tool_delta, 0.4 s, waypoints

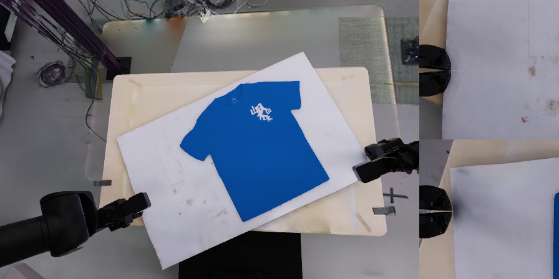R 437 860 120, 5 98 18, -41 -14 90, 0. L -354 862 -65, 8 99 7, 41 3 -91, 0. Camera 881, -12 97 20, 99 12 0

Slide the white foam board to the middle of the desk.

R596438480512517532500 L493356503502499531501
